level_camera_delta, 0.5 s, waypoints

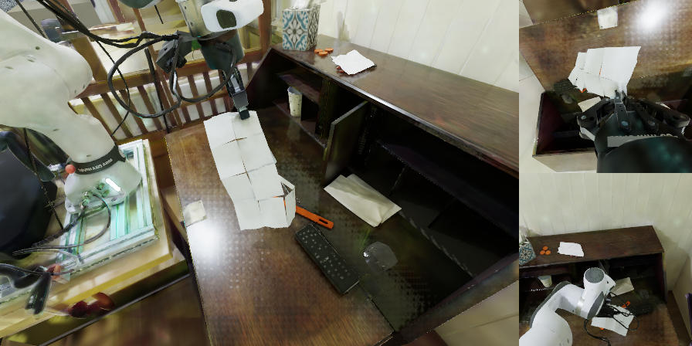R -57 243 442, 15 99 3, -26 1 97, 9. Camera 523, -6 71 70, 100 8 0

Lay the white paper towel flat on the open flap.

R396572685503501492492
